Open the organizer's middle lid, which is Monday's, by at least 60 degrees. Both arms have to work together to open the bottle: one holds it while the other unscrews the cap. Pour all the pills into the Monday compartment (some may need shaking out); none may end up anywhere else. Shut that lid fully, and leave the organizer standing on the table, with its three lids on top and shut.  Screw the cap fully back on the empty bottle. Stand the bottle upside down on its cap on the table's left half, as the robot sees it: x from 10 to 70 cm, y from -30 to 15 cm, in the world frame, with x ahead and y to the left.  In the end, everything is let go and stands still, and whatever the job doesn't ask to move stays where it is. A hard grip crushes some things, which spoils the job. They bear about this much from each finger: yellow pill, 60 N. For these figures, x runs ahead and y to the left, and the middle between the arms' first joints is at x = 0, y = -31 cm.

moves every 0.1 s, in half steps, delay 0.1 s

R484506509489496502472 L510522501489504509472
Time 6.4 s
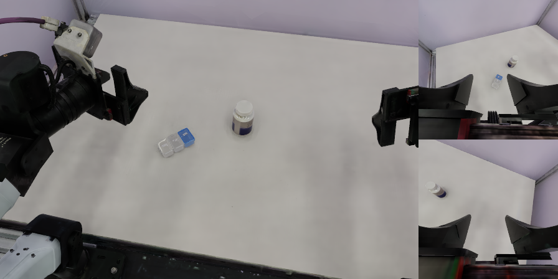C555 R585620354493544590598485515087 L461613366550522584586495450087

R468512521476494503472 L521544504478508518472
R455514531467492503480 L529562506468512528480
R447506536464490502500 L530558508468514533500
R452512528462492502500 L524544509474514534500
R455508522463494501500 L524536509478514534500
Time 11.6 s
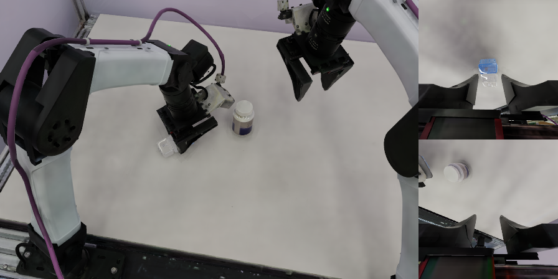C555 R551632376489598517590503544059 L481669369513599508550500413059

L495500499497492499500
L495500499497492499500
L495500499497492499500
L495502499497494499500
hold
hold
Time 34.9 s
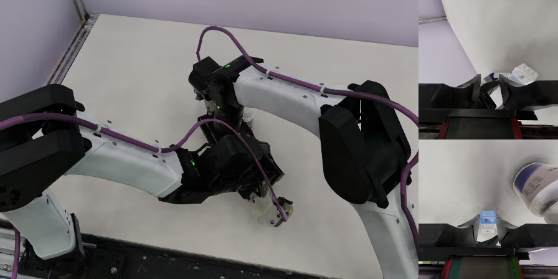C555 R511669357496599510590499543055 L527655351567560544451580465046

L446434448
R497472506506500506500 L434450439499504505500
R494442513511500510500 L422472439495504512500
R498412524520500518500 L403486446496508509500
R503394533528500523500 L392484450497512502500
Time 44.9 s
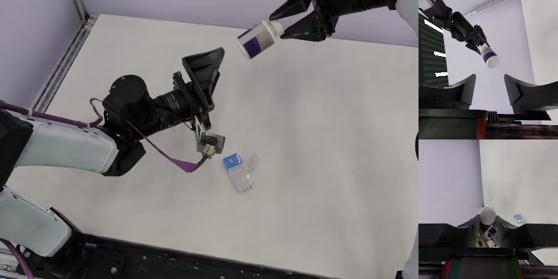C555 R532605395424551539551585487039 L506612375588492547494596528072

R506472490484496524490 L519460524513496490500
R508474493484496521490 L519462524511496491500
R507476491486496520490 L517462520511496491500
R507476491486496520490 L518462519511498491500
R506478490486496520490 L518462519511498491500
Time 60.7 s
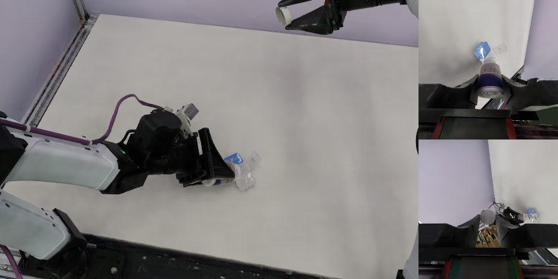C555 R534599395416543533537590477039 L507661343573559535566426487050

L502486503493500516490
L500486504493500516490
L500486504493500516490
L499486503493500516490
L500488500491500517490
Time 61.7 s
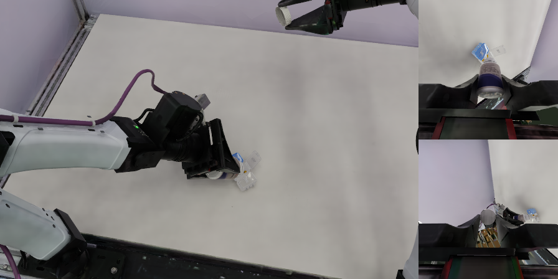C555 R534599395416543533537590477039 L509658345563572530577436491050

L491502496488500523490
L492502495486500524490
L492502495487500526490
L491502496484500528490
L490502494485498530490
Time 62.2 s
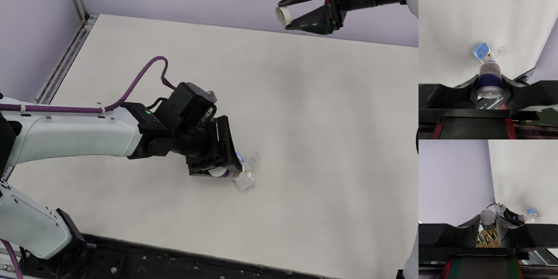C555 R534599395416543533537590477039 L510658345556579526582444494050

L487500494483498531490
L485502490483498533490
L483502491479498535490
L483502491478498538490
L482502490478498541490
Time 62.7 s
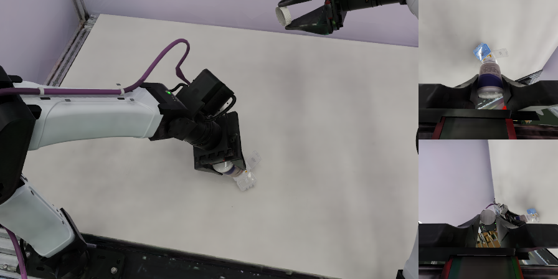C555 R534599395416543533537590477039 L512657346544588520590456497050

L480500486478498541490
L477500485478498541490
L475498485477498544490
L475498485477496544490
L474498483475496545490
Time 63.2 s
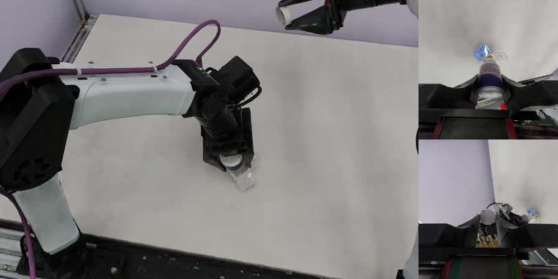C555 R534599395416543533537590477039 L514657348527595512596472500050

L471498482475496545490
L471498482475496545490
L471496482477496544490
L473494481479496543490
L471494482482494536490
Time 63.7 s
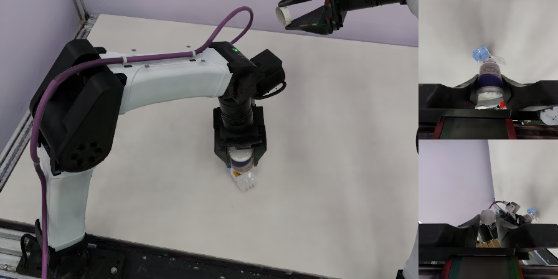C555 R534599395416543533537590477039 L517658349509600503600491500050

L473492486485494530490
L473492486488494523490
L480490489491494519490
L482490490491494517490
L480492489493494516490
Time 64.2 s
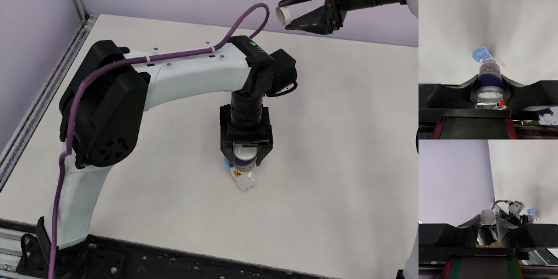C555 R534599395416543533537590477039 L518658350504600500600496500050

L477492488492494514490
L473492486492494514490
L476490486492494514490
L476492486494494513490
L477490488494494513490
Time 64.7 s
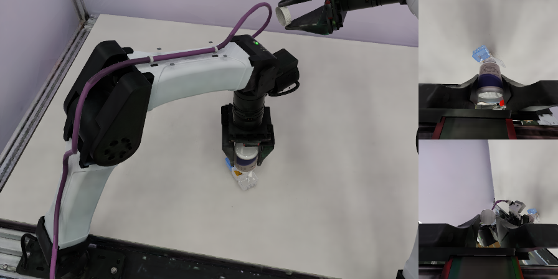C555 R534599395416543533537590477039 L518658350503600500600497500050

L476492486494496513490
L480494489494496510490
L482498490495498508490
L486500492497500506490
L492502495
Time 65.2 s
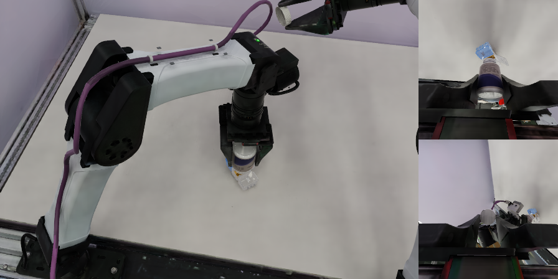C555 R534599395416543533537590477039 L516656348498600498600502503050

L496502498
hold
hold
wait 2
L503502501499532498490
L503502501499564498490
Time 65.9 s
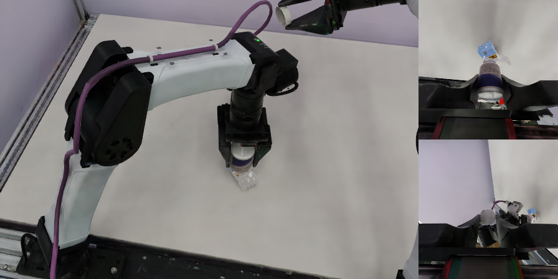C555 R534599395416543533537590477039 L515657348497600498600503501050

L504500502499592498490
L504496502499608498490
L501494502499616498490
L498494504499620498490
L494494506497620499490
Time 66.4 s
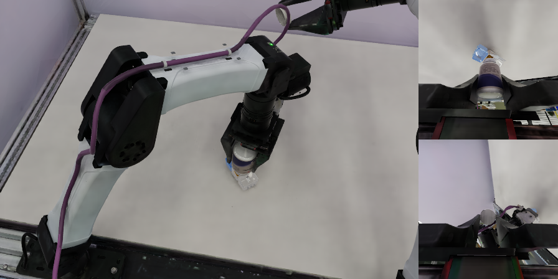C555 R534599395416543533537590477039 L517658348497600498585501447050

L494494506497622499490
L498494508497622499490
L500494507499622498490
L502494508498622497490
L502494508498622497490
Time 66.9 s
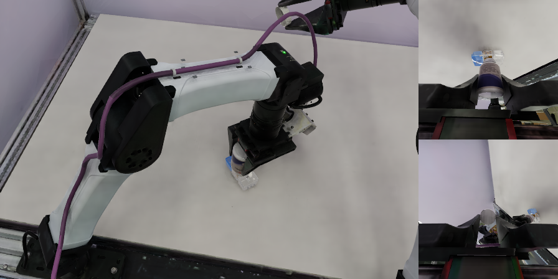C555 R534599395416543533537590477039 L517658348496600498532499405050

L501496509498622497490
L500496507498622497490
L499492505498622497490
L504486507499624494490
L505486504497624495490
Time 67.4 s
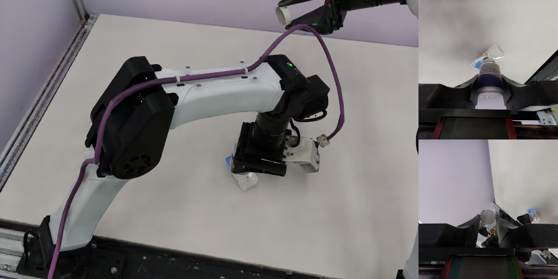C555 R534599395416543533537590477039 L516659349493600499465496407050

L506486503496624493490
L505486501496624493490
L506486499495624491490
L509486499497592490490
L513486499497560490490
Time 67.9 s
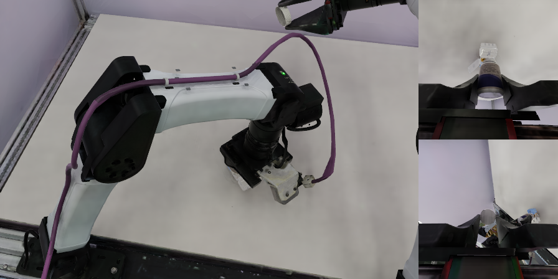C555 R534599395416543533537590477039 L515659349492600499414493449050

L513486499498532489490
L511486496499518491490
L509486495499512491490
L509486495499508491490
L506486494498506492490
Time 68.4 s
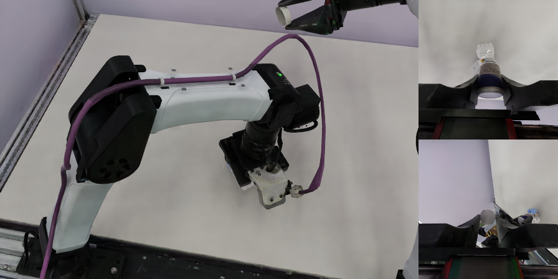C555 R534599395416543533537590477039 L516659350494600500408494461050

L506486494498502492490
L503492494
L500498496
L498504497
L496504498
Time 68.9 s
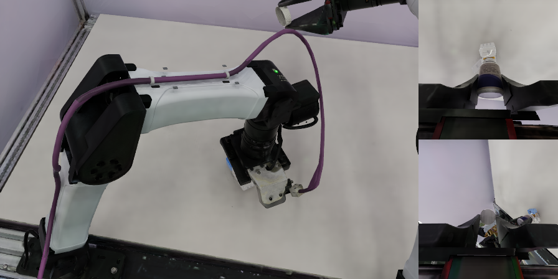C555 R534599395416543533537590477039 L517657349498600499407497463050

L497504499
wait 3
L506502506503510498490
L511500510508522493490
L514500512512532488490
L519494517515540486490
L519482517518526480490
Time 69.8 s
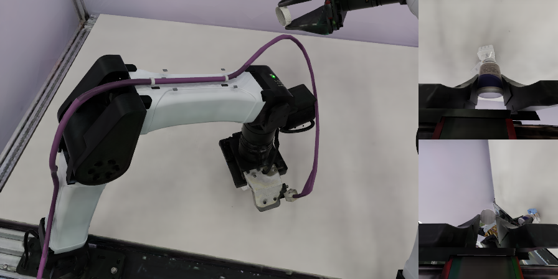C555 R534599395416543533537590477039 L517658349500600500404500474050

L517478518521510476490
L511480515522502473490
L511480515524500470490
L513480513526500469490
L515478514526500469490
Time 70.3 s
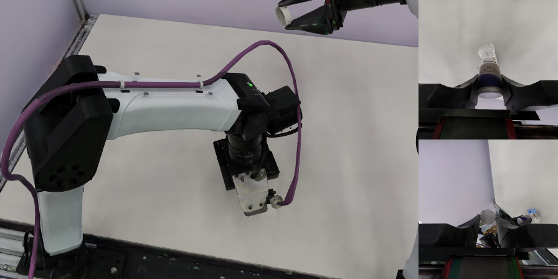C555 R534599395416543533537590477039 L516657348512599507404514477050

L518478515526500469490
L516480516526500469490
L515480517524498470490
L516478516524498470490
L519476517525498467490
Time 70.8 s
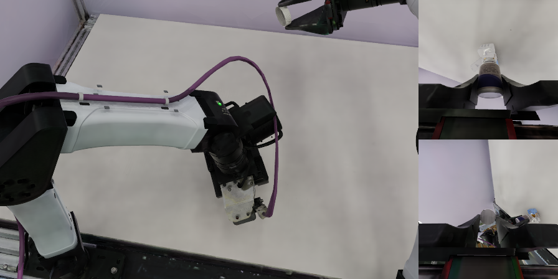C555 R534599395416543533537590477039 L514657347527595516407530480050

L519478517525498467490
L517476518525498467490
L520474518526498466490
L523470519527496463490
L523468519529496462490
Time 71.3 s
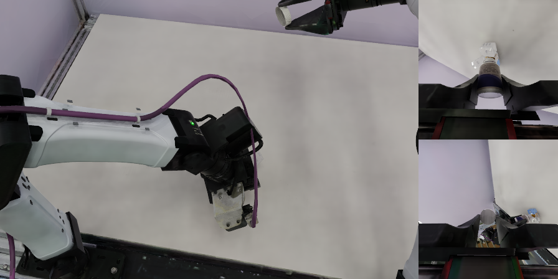C555 R534599395416543533537590477039 L513657347540588524412545483050

L523466519530496459490
L521464520532496456490
L521450516531496450490
L519436509530498445490
L521424513521494441490
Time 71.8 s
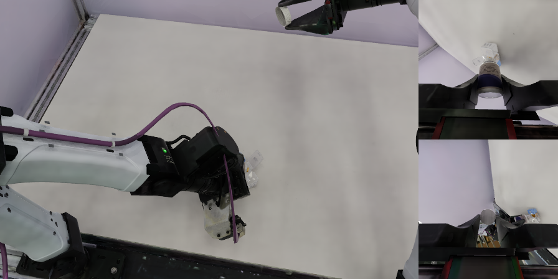C555 R534599395416543533537590477039 L511657345556576533422562489050

L520422518511492440490
L520428534494486443490
L518442543479484448490
L516444555471482450490
L519444556466484450490
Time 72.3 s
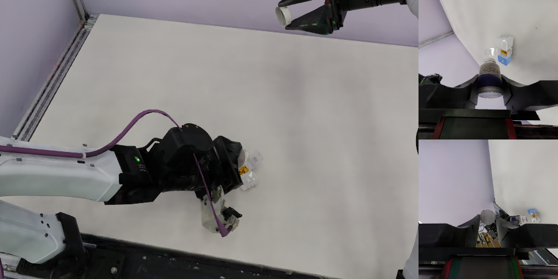C555 R534599395416543533537590477039 L510650349571561536441579481050

L525434558467486448490
L531422561469486447490
L536416565470488446490
L535418568469488447490
L532424570467490448490
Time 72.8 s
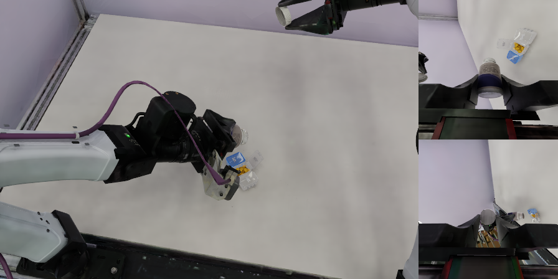C555 R534599395416543533537590477039 L510643359580551532464583458050

L529424569467492448490
L528422572467494448490
L528418572469496447490
L527416574469496447490
L524416576470498448490
